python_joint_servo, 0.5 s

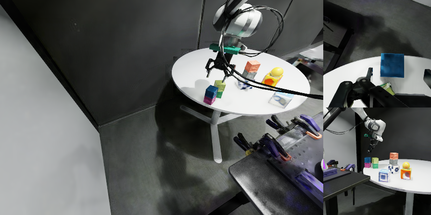R joints 18 38 -26 -105 43 118 35, 584 22 157, -17 39 -91, 92 39 0, 88. Camera 132 545 598, 65 -26 -71, -43 -90 -7
arm.servo_j([0.307, 0.664, -0.450, -1.839, 0.751, 2.060, 0.612])
arm.gripper.move(0.088)

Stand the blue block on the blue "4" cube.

arm.servo_j([0.316, 0.659, -0.452, -1.853, 0.756, 2.070, 0.611])
